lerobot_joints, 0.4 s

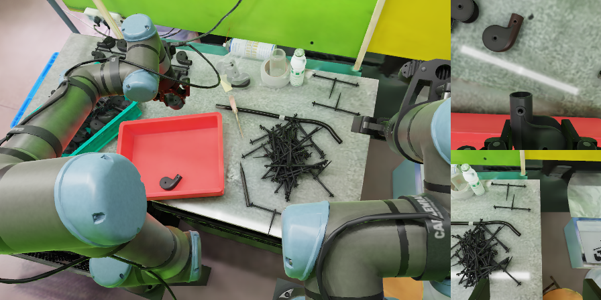R joints -72 -54 -112 -79 83 15, 367 -287 412, 46 1 -89, 1 -100 0, 88. L joints -69 -95 -115 -62 91 -1, 489 278 128, 0 0 -100, 36 -93 0, 50. Camera 62 -150 957, 33 24 -91, 29 -95 -15
{"right_j1.pos": -72.5, "right_j2.pos": -53.6, "right_j3.pos": -111.9, "right_j4.pos": -79.2, "right_j5.pos": 83.5, "right_j6.pos": 15.0, "right_grip.pos": 100, "left_j1.pos": -69.0, "left_j2.pos": -94.8, "left_j3.pos": -114.5, "left_j4.pos": -61.9, "left_j5.pos": 90.9, "left_j6.pos": -0.6, "left_grip.pos": 57}

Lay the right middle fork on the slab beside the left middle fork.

{"right_j1.pos": -72.5, "right_j2.pos": -53.6, "right_j3.pos": -111.9, "right_j4.pos": -79.2, "right_j5.pos": 83.5, "right_j6.pos": 15.0, "right_grip.pos": 100, "left_j1.pos": -70.6, "left_j2.pos": -112.9, "left_j3.pos": -109.0, "left_j4.pos": -49.4, "left_j5.pos": 90.8, "left_j6.pos": -5.8, "left_grip.pos": 10}
